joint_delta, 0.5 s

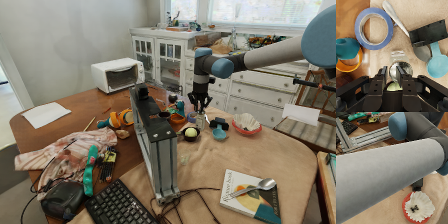R joints -195 -45 69 -113 -90 61, 767 -72 123, -1 1 -100, -97 -24 1, 18. Camera 295 576 579, 63 -58 -51, -68 -73 -2

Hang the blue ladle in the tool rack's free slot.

R500483478537500500541
